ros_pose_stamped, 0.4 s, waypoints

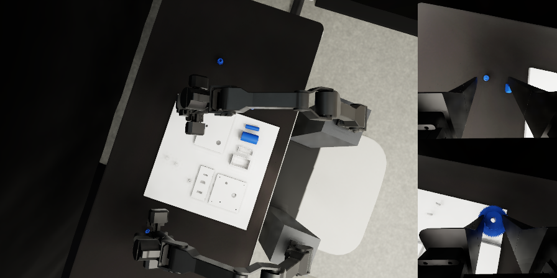R 543 -68 99, 54 18 -83, 31 -95 0, 29. L 504 369 61, 51 12 -85, 28 -96 3, 57. Camera 414 40 1196, 2 -4 -100, -93 -38 0
right_pose: {position: {x: 0.5430, y: -0.0684, z: 0.0995}, orientation: {x: -0.944, y: -0.150, z: -0.291, w: 0.047}}
right_gripper: {position: 0.0290}
left_pose: {position: {x: 0.5038, y: 0.3686, z: 0.0609}, orientation: {x: -0.952, y: -0.139, z: -0.273, w: 0.024}}
left_gripper: {position: 0.0568}

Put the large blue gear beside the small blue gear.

right_pose: {position: {x: 0.5403, y: -0.0738, z: 0.1098}, orientation: {x: -0.944, y: -0.145, z: -0.294, w: 0.045}}
right_gripper: {position: 0.0211}
left_pose: {position: {x: 0.5037, y: 0.3686, z: 0.0608}, orientation: {x: -0.952, y: -0.139, z: -0.273, w: 0.024}}
left_gripper: {position: 0.0572}
